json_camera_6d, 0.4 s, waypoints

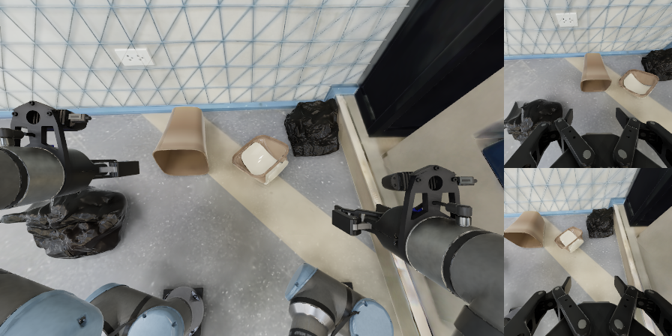R 222 87 413, -4 -6 100, 100 -1 4, 87. L -305 -3 440, -3 -6 100, 100 -2 3, 88. Camera 823, 2 -40 -92
{"right": {"position": [0.222, 0.087, 0.413], "rotation": [-0.008, -0.998, -0.058, 0.999, -0.010, 0.040], "gripper": 0.087}, "left": {"position": [-0.305, -0.003, 0.440], "rotation": [-0.016, -0.998, -0.065, 0.999, -0.018, 0.029], "gripper": 0.088}}

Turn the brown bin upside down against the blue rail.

{"right": {"position": [0.198, 0.071, 0.440], "rotation": [0.096, -0.994, 0.054, 0.995, 0.097, 0.014], "gripper": 0.087}, "left": {"position": [-0.324, -0.053, 0.438], "rotation": [-0.301, -0.953, -0.010, 0.952, -0.301, 0.050], "gripper": 0.072}}
